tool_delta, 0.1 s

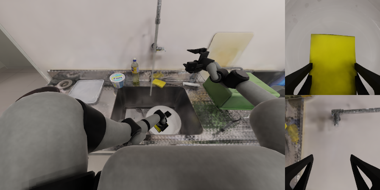R 257 246 537, -54 9 84, 0 -99 10, 77. L 154 756 382, 24 95 19, 62 0 -79, 71. Base. Camera 533, 0 72 70, 100 0 0

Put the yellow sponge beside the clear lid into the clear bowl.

R500500500500500500499 L500500500500500500497 B500500500
